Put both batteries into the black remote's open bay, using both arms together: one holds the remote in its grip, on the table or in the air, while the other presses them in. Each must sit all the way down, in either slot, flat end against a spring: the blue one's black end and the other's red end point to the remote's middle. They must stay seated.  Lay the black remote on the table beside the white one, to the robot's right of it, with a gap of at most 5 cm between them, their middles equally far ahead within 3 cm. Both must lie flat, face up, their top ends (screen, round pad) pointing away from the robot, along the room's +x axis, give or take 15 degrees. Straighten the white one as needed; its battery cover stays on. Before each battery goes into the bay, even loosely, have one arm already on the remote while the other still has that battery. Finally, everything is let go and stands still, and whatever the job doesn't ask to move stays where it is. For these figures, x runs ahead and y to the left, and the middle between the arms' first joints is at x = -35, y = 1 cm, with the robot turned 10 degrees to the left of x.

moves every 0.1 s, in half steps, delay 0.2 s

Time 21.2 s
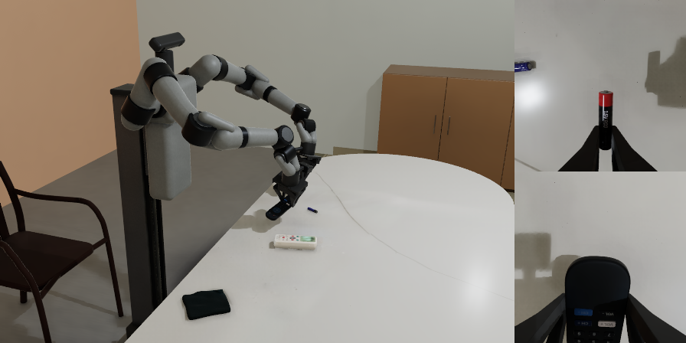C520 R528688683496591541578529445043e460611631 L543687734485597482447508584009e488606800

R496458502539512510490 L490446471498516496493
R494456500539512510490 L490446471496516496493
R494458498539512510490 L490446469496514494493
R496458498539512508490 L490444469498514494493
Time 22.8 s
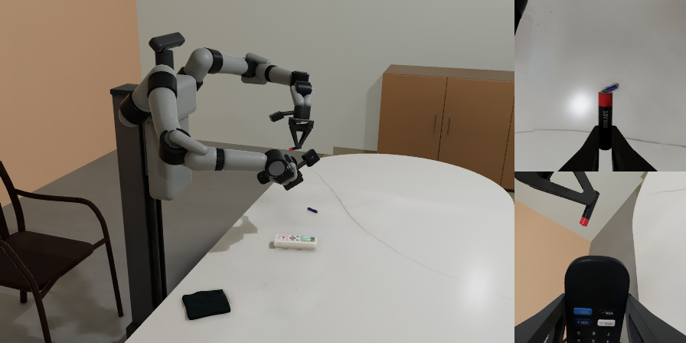C520 R525654683502504600553585495043e445621620 L537648709490598481483517597009e493595794

R495460486540504506490 L490446459496516494493
R495460484540504506490 L490446459494514496493
R495460486540504506490 L488450461496514496493
R495462486542502504490 L488450461498516494493e508468471
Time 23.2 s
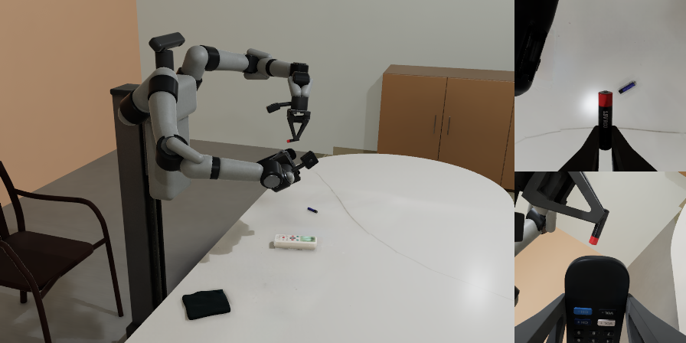C520 R524646681506477597549585517043e443626620 L534638701492598480494520598009e495590789

R493462486542502504490 L486450459498516494492e506460468
R495464486542502504490 L487448457496516494493
R493464488542502504490 L485446453494518494492
R495462488542502502490 L485452457496518496492
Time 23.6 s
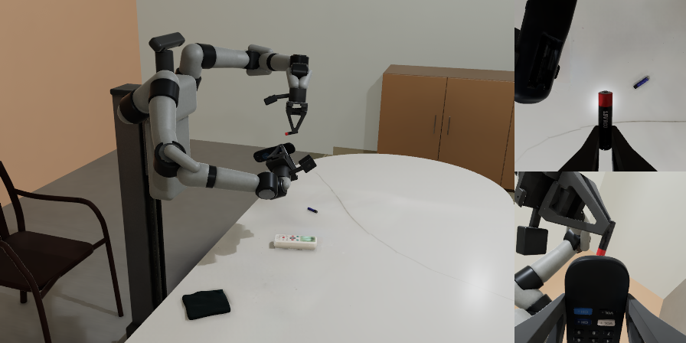C520 R523639679509451587546579540043e441631621 L533629694494598479505521598009e497586784

R493464488542500502490e489546517 L483454457498518494492e504462462
R493462490542498502490e489552523 L483456457498520494492e500454460
R490466493544498501490 L483450455496522492493
R488470493544498501490 L485454455494520492492
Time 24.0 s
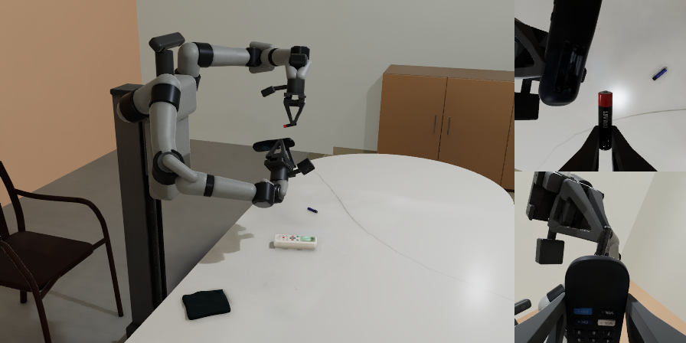C520 R523633676511429570546566559043e439638623 L530621687494598479517522596009e499582777

R489470489544498501490 L484468461496520494492
R491468486542498500490 L486476467498520496492e496468464
R491470488542498500490e490556541 L486478469498520494492e490460465
R491472488544498499490e489564549 L486476469494520492492
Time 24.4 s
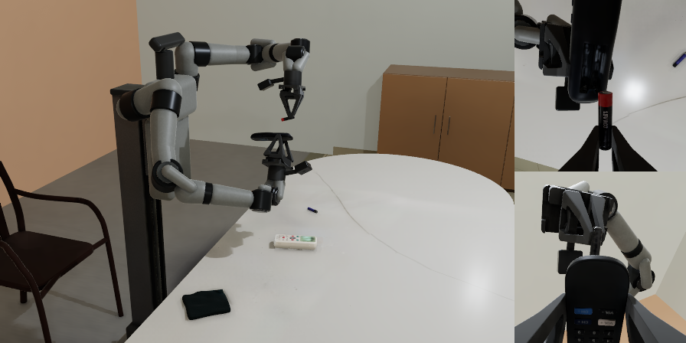C520 R521627674512411544545544578043e437648629 L528615679496597477533523592009e499578770

R492480492542496500490 L486480473494520492493
R494488498526496500490 L491494482496512498492
R496490496510498499490 L494506492e489476491
R496492496e493524522 L494510496e484472495
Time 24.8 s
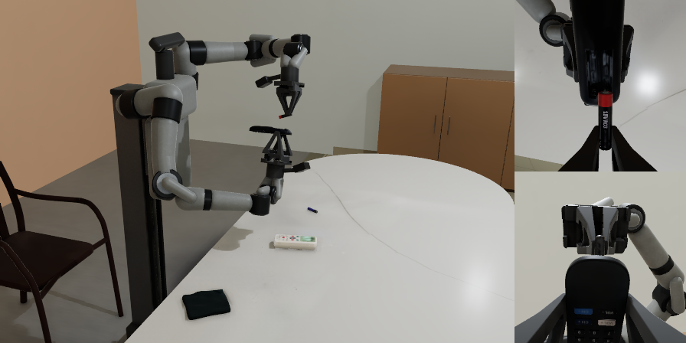C520 R520624673512404524544527586043e436655635 L526612675497597475543524587009e499574766

R498496498e494528528 L494504498
R496498502 L496498496
R496498504 L496506498
R498494496 L492508498
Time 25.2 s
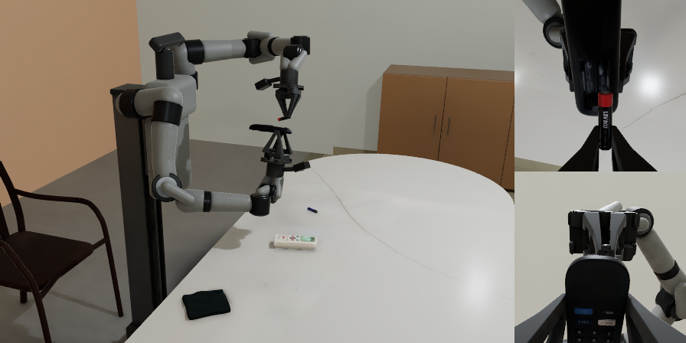C520 R520623673512403522544525586042e435658638 L526614674496597474543525587009e497572765

Re497520524 L492510498e492488500
R500498496e497520524 L498506500e492488498
hold
R498504504 L502492498
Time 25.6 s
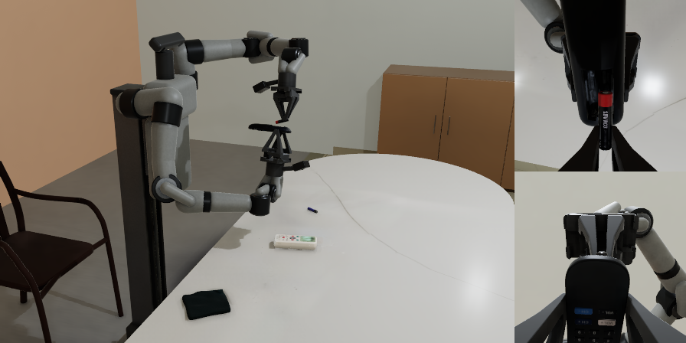C520 R520622672511403522545525586042e435659639 L524617674495597475543525587009e497572765

L498496498
L498496498
hold
hold
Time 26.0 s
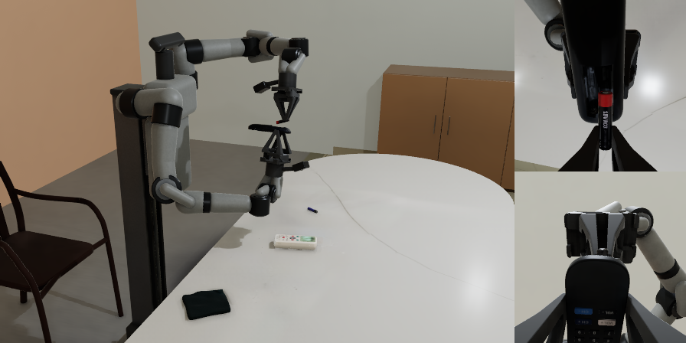C520 R520623673512403522543525587042e434660640 L524616674496597474543525587009e497571765

hold
hold
hold
L500512502500496500492
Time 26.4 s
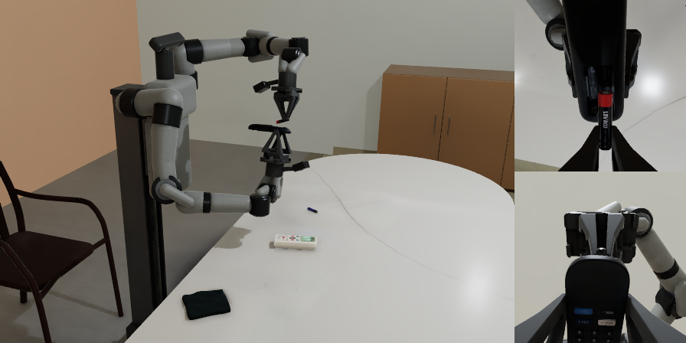C520 R520623673511403522544525586042e434661641 L524615674496596474543525587009e497571766

L498522502500492500492
L496528502502494500492
L494526498
L494524498
L494526500
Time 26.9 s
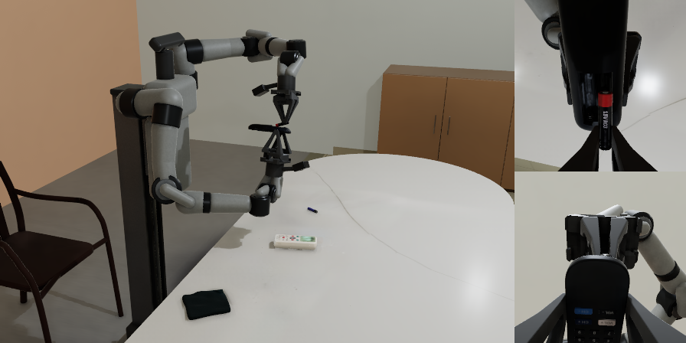C520 R520623673511403522544525586042e434661641 L524619674498596474541525588009e496571767

L492516504
L490512507
L488510509
L490508507
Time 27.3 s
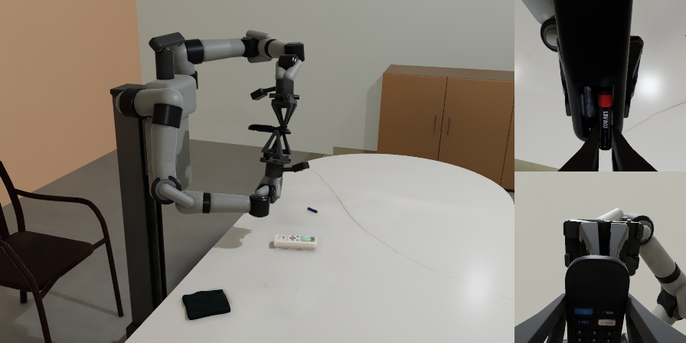C520 R519623673512403522543525586042e434661641 L522621674497596473540525588009e496571768

L490508505
L490508505
L486508507
L490506507
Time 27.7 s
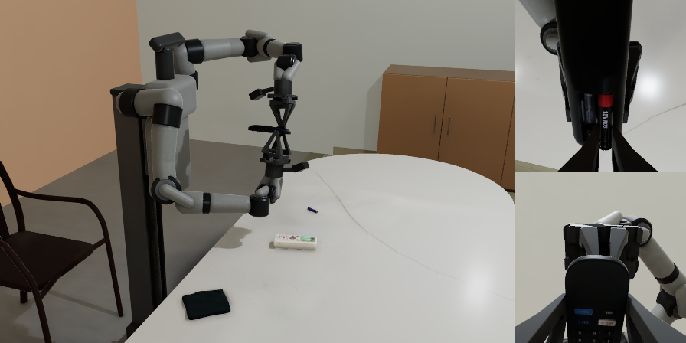C520 R519624673512403523543526586042e434661641 L521621675497596473540525588009e496571769

L492506504
L492508502
L492508502
L492508502
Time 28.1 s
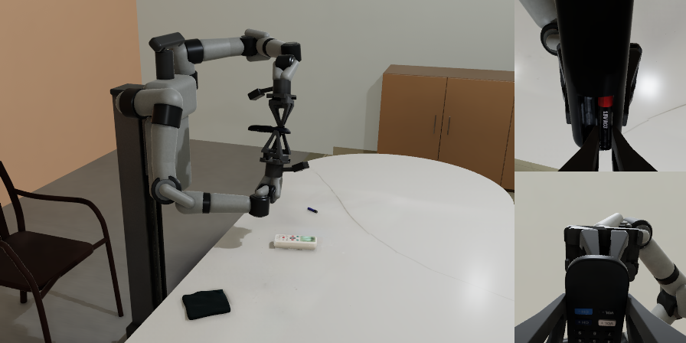C520 R519623673512403523543526587042e434661641 L521621675498596473539525588009e495571770

L494506502
L494506502
L494506502
L494506502
L494506502502500500514
L494506502502500500508
L494504500502502502505
L504498498
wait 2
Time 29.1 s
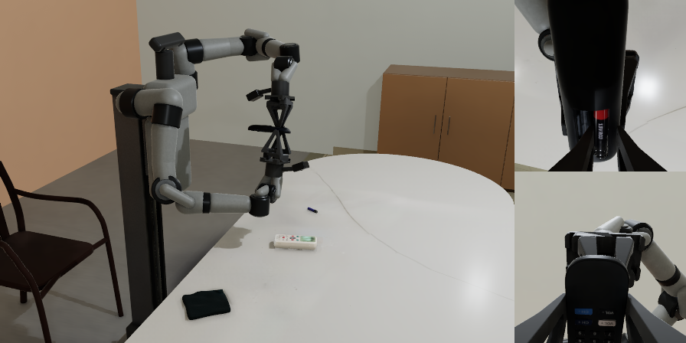C520 R519623673512403522543525587042e434661641 L520623676497597474540525588017e495571770

L506492500
L510484497
L510478497
L510476495500502502500
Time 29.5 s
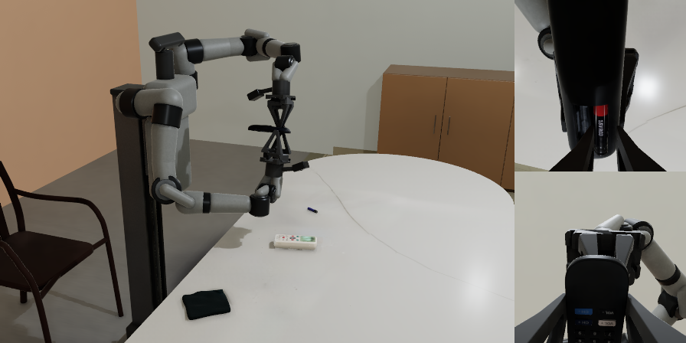C520 R519623673512403523543525587042e434661641 L521621676497597475539524589016e495571769

L502482494500502502485
L498492494500502502485
L494496496
L494498496
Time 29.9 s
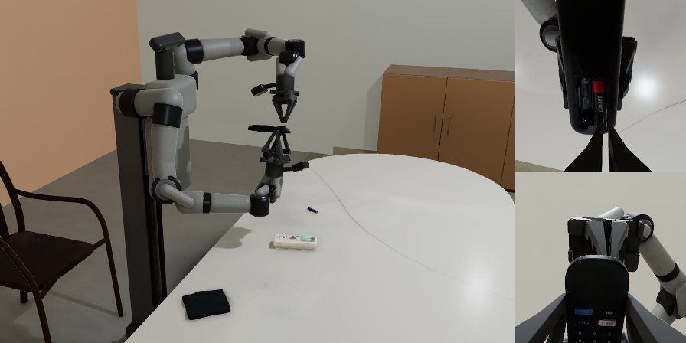C520 R519623673512403523543525587042e434661641 L523618676497597475539524589000e495570768

L496498498
L496498498
L496506496
L498516494
L498520494
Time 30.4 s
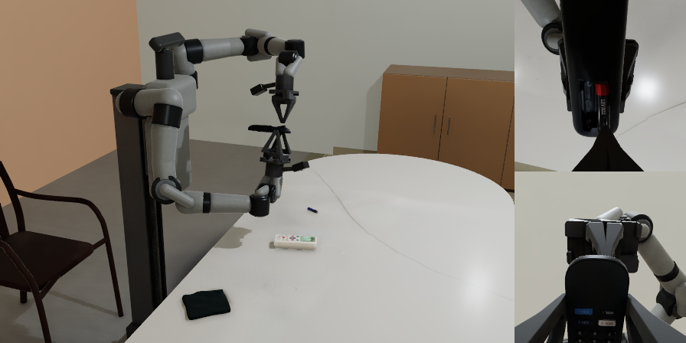C520 R519623673512403523543525587042e434661641 L522618675496597475540524588000e496571768

L498522494
L498520496
L496522496
L496526496
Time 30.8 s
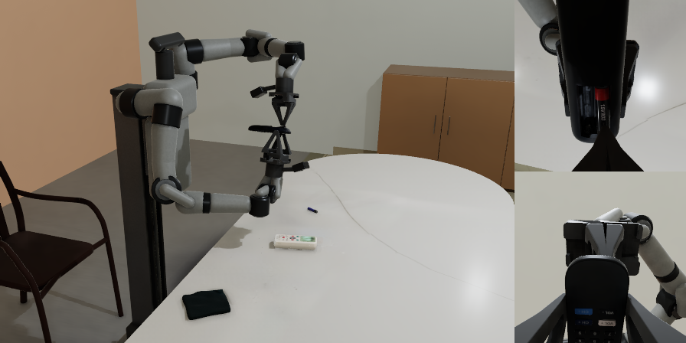C520 R520624673512403523543526586042e434661641 L522620675497597475540524588000e496571768

R500496502 L496528498
R498492504 L494532498
R498490504 L492534496
R496488504 L492532496
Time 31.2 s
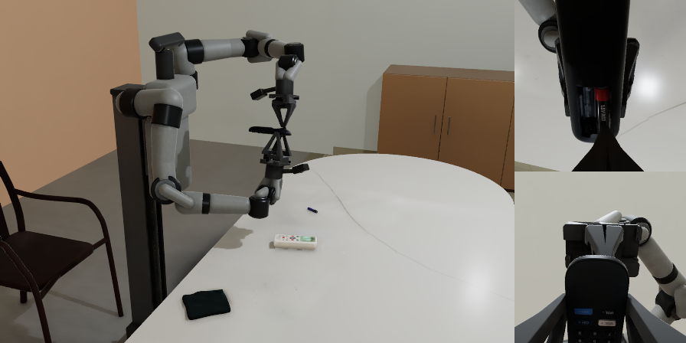C520 R520625672513404523544526586042e434661641 L523622674498597474540525588000e496572768

R496486504 L492530498
R496484504 L492508500
R496484506 L492488504
R496484506 L494476506
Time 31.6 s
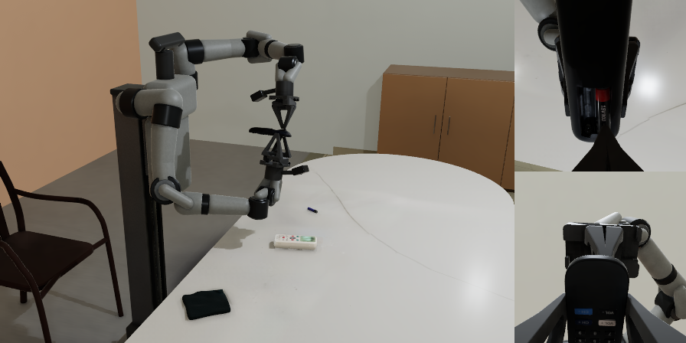C520 R520626672514404523544527586042e434661641 L523622674498596474540525588000e496572768

R500490504 L498468506
L506464506
R502508498 L516458505
R502512498 L512470499
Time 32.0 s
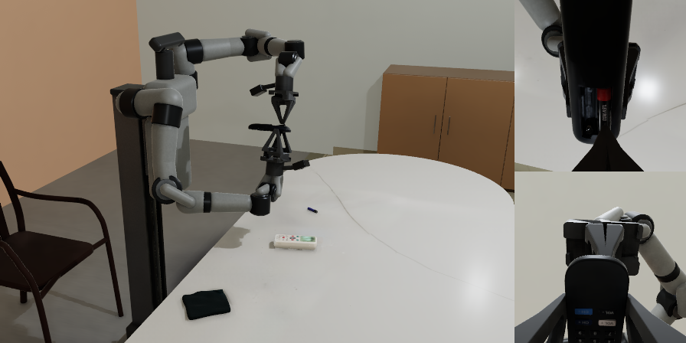C520 R520622673510403523544525586042e435661641 L522617676495597475540524588000e496570768

R500510498 L502490498
R500508498 L498502498
R500506498
R500504500
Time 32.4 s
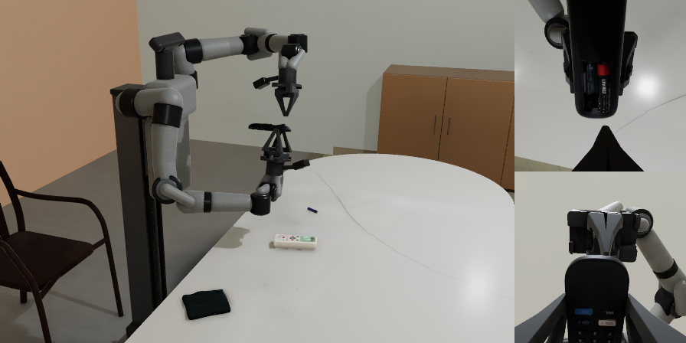C520 R520622673511403523544525586042e435661641 L524613676496597475540525588000e495569767

R500504500
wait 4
L494510500
L490518501498502502500
L486524499
L492526500496500502500
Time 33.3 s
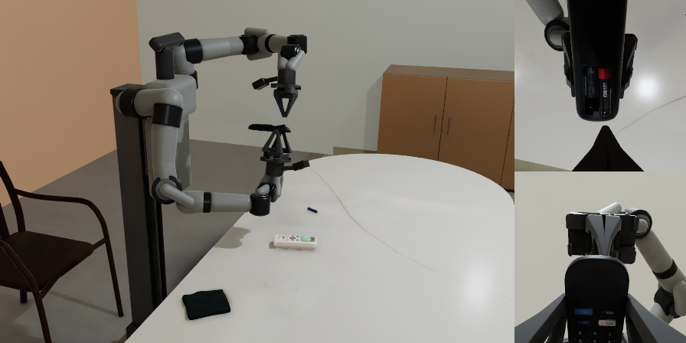C520 R519622673511403523544525586042e435661641 L522615675495597475541525588000e495570767

L498516500
L504504502
L504506500
L504512496
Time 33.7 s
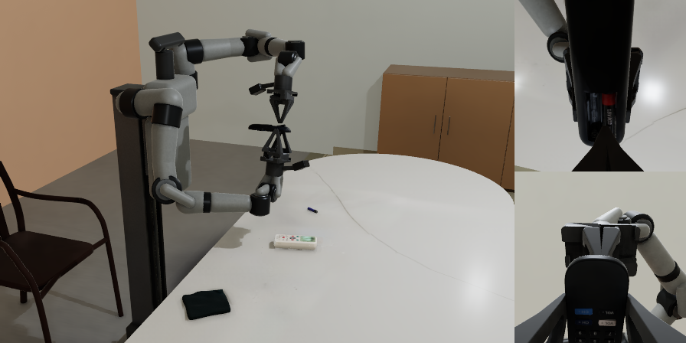C520 R519622673511403523544525586042e434661641 L520618675493596474542526587000e496571768

L502518496
L502518496
L502520498
R500496500 L502520498
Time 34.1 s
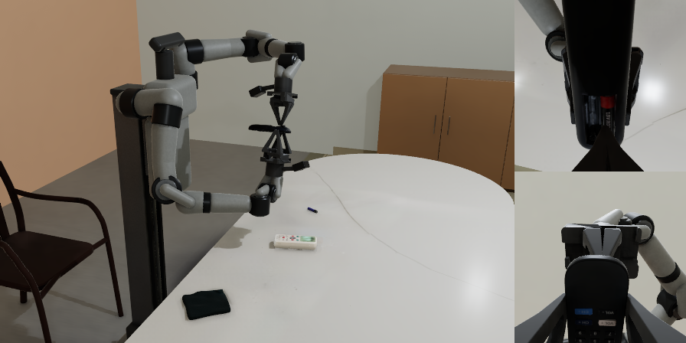C520 R520623673512403523544525586042e434661641 L520620675494596474542526587000e496572768

R500494500 L502522498
R500492502 L502522500
R498492502 L500522500
R498490502 L500526502
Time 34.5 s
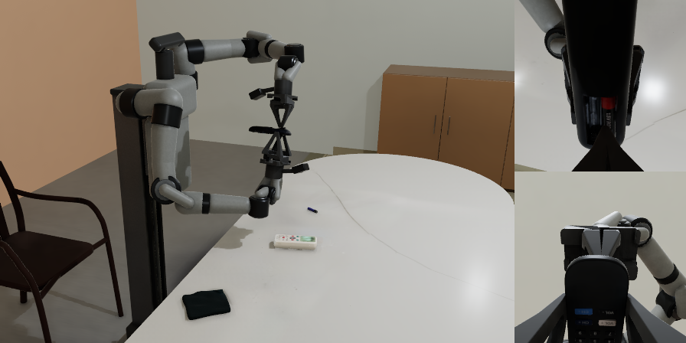C520 R520625672513404523544526586042e434661641 L521622674494596473542527587000e497572768

R498490504 L500528502
R498492502 L500532502
R500496496 L504524504
R500500494 L506518504
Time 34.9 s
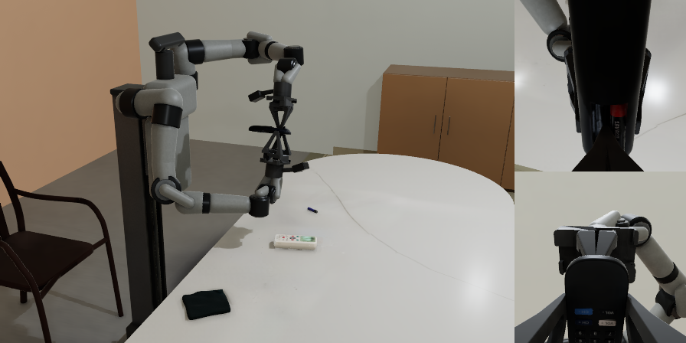C520 R520624674512404524543527586042e434661641 L519624673493596472542528586000e497573768

R502500494 L508516506
R502500494 L508516506
R500500494 L506516506
R500498496 L506516508
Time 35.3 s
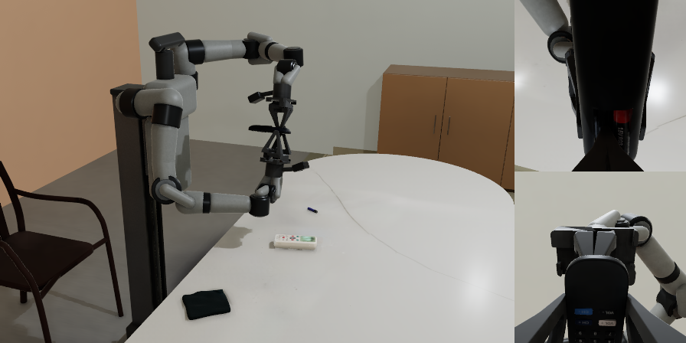C520 R520624674512404523543526586042e434661641 L519624673493596472542528586000e497573768

R502498496 L506516508
R502498496 L506516508
L506516508
L506516508
L506516508
L504504506
L504492502
L502482504
R500504500 L504476506
R498510506 L509472512
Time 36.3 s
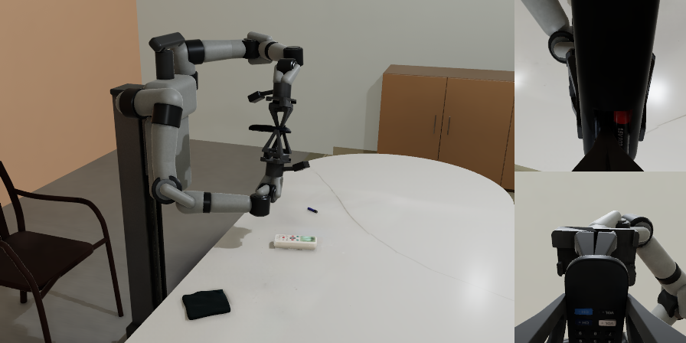C520 R520622673511403522544525586042e435661641 L519623672493596473541528587000e497573767

R498512508 L513470515
R498512508 L515480515
R499510510 L515490513
R500510508 L511496513
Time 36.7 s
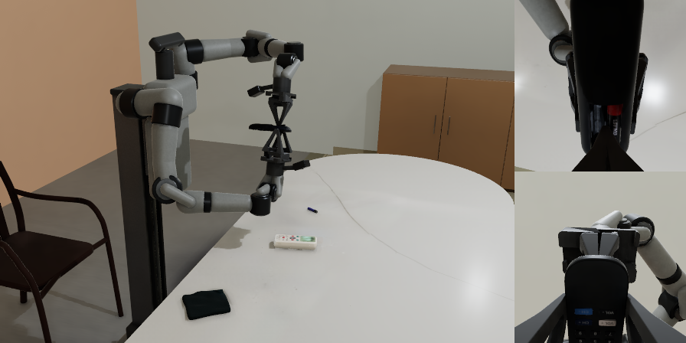C520 R520622672511403522544524586042e435660641 L520619674493596474542527587000e496571767

R500506504 L508500508
R500506504 L506504504
R500504502 L504508500
R500502504 L504506500
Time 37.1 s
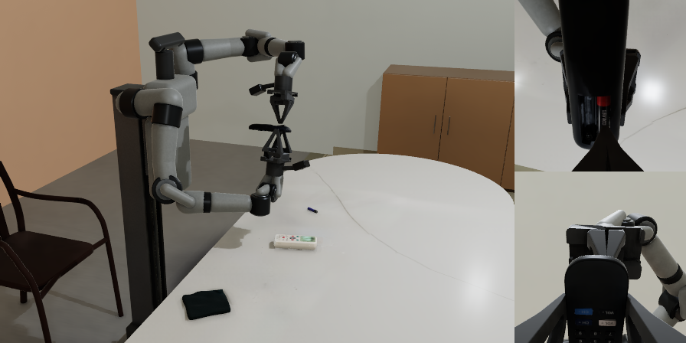C520 R520622672511403522544524586042e435661641 L520619675493596474542526587000e496571768

hold
hold
hold
hold
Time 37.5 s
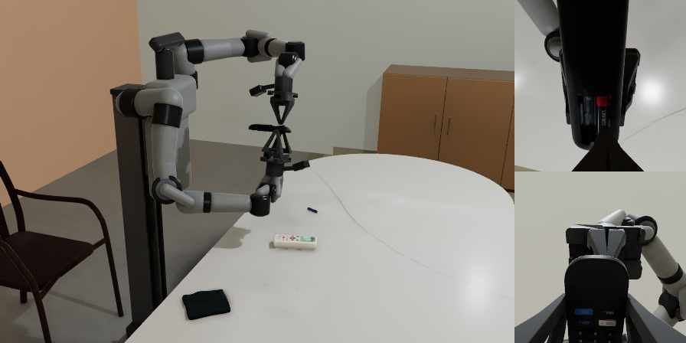C520 R520622672511403522544524587042e435661641 L521619675493596474542526587000e496571768

hold
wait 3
L502504498
L504508496
L502508496
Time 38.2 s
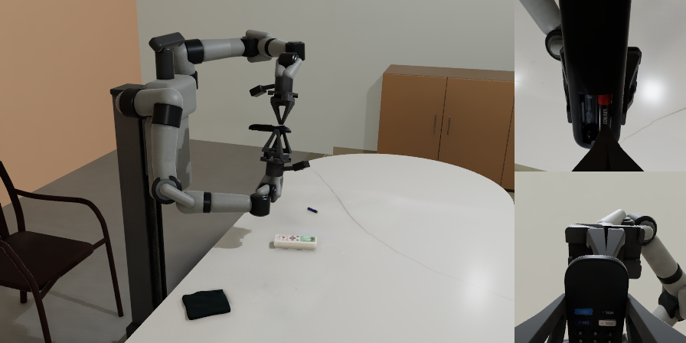C520 R520622673511403522544525586042e435661641 L521620675494596473541527587000e496571768

L502508496
L502512498
L502514496
L502514496
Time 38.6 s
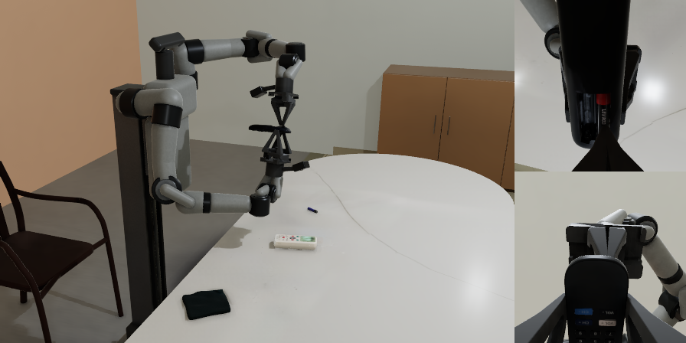C520 R520623673512403522544525586042e434661641 L522621675494596473541527587000e496572768

L500516498
L498516498
R500496500 L498514498
R500496500 L500514500
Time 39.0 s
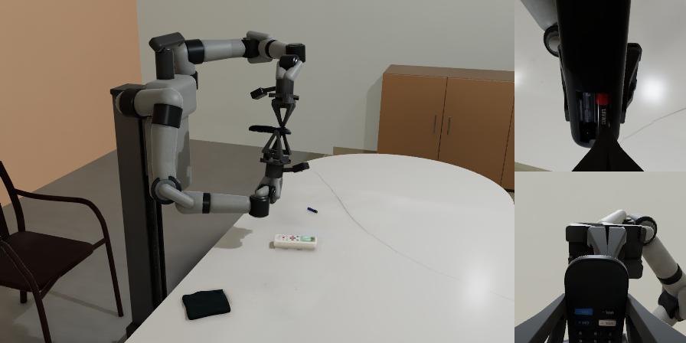C520 R520624672512403522544525586042e434661641 L522621675494596472541527587000e496572768

R500496500 L502512500
R500496500 L500512500
R500496500 L500512500
L500512500
L500512500
L500512500
L498516500
L496520498
L496518500
L494518498
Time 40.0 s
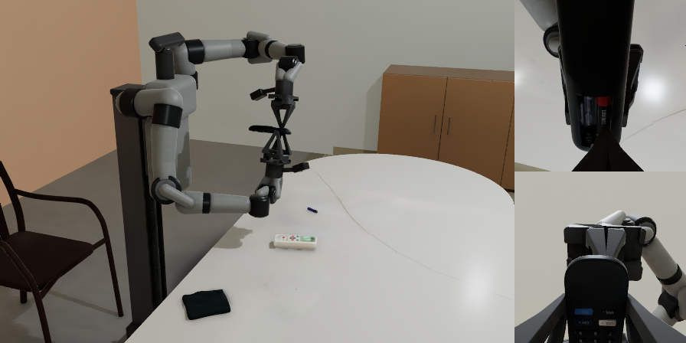C520 R520623673512403522544526586042e434661641 L522622674495596473541527587000e497573768

L492522498
L492522498
L490526499
L490528497
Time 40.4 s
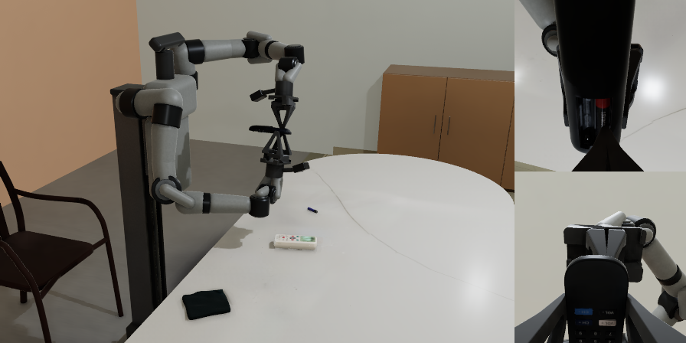C520 R520624672512403523544526586042e434661641 L522623674496596472541527587000e497573769

R498496500 L488530497
R498494500 L488526499
R498492502 L488524499
R498492502 L488524499
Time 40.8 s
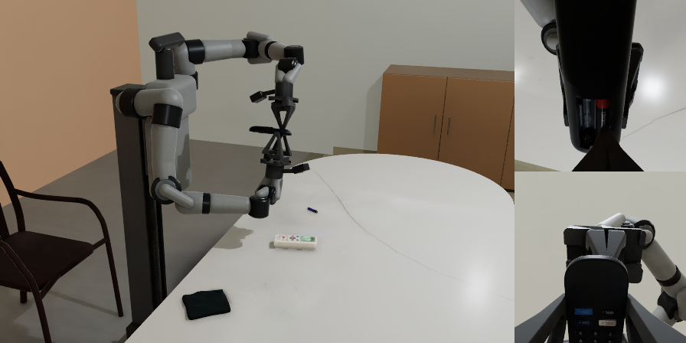C520 R520624672513403523544526586042e434661641 L522623674496596472540527587000e496573769

R498492502 L488524499
R498490502 L488524499
R496490502 L488524499
R496490502 L488524499
R496490502 L488524499
R496490502 L488526499
R496490502 L488528497
R496490502 L488528497
R496490502 L488526497
R496490502 L490506503
R496488502 L494484506
R498488502 L497470510
R500496500 L502462508
R502506498 L510458505
R502512498 L514452501
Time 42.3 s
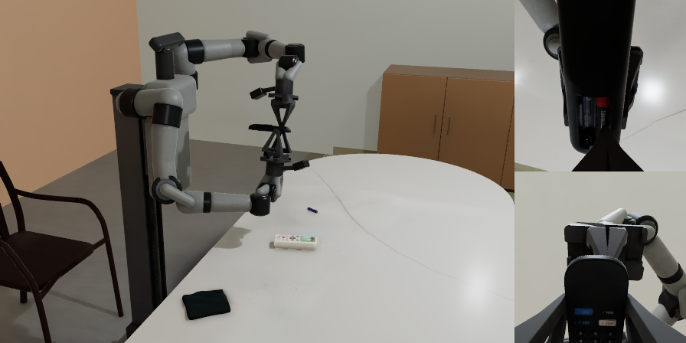C520 R520622673510403523544525586042e435661641 L521620676493596473540527588000e496572769

R500512496 L506468498
R500508498 L498488498
R500506498 L496498498
R500506498 L496498498
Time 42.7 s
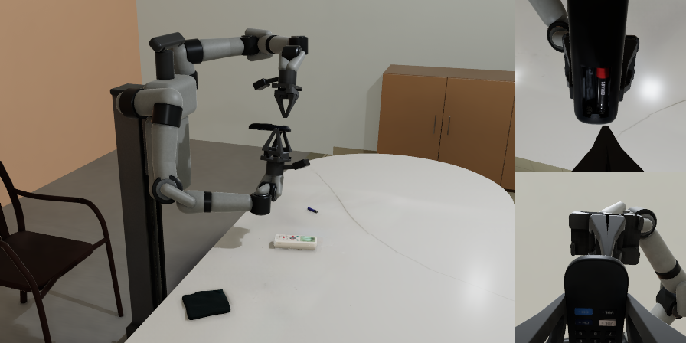C520 R520622673510403523544525586042e435661641 L524614676494596473540527588000e496570768

R500504498
hold
hold
hold
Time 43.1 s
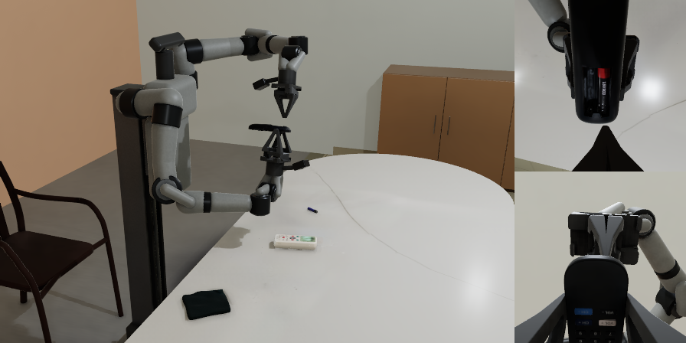C520 R519622673511403523544525586042e435661641 L523614676494596473540527587000e496570768

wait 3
L514506527496504496526
L529514552494508492526
L535516558494506492520
L535532552494504494500
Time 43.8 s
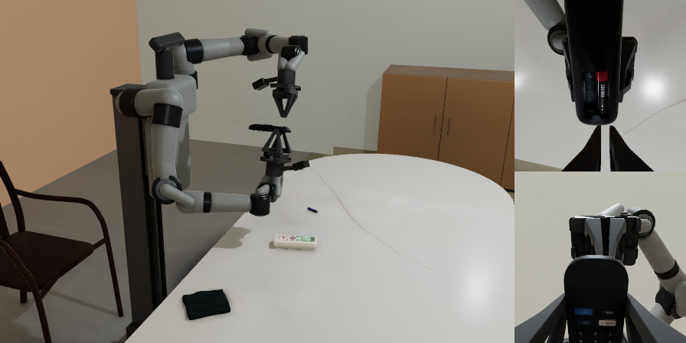C520 R520622673511403523544525586042e435661641 L525615680495596472546527585023e495571770

L529544544494508494500
L527556549496508496500
L518536531
L515538525498502498500
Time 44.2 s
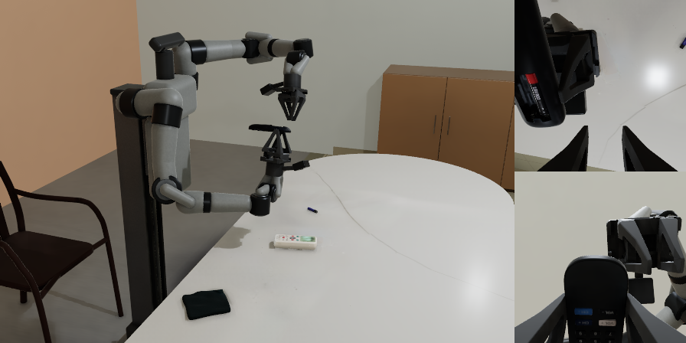C520 R520622673511403523544525586042e435661641 L531622689498595469551527581025e496575776

L519550525498506494500
L522568535498506496500
L513548525
L509544520498504498500
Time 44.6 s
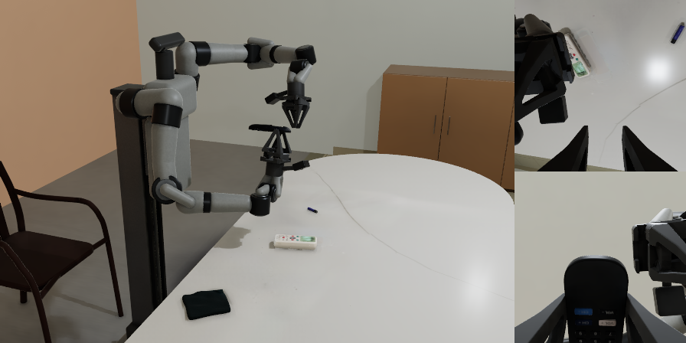C520 R520622673511403523544525586042e435661641 L535631694501595468555526579025e497581780

L515552517498506494500
L518574529500506498500
L509552522
L507546514500502500500
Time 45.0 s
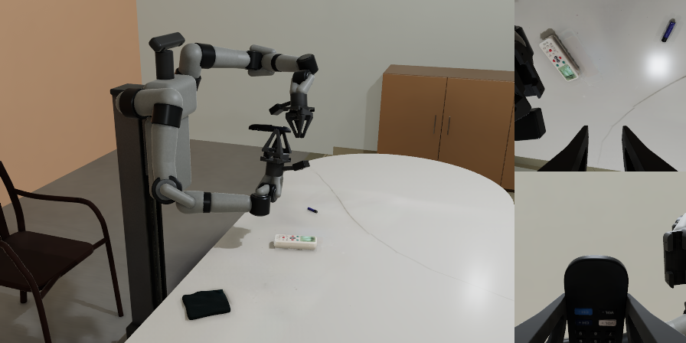C520 R520622673511403523544525586042e435661641 L539641698503595468559525577025e498589783

L513554515500504494500
L513576521502506496500
L503554518
L507548510500504500500
